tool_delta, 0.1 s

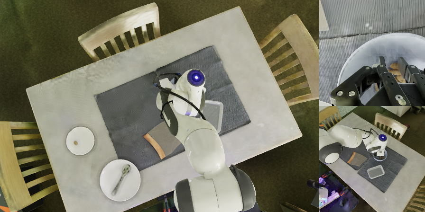R 86 1261 250, -14 99 3, -27 -7 96, 29. Camera 1294, 0 99 14, 100 0 0

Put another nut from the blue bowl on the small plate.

R493511509500497499499
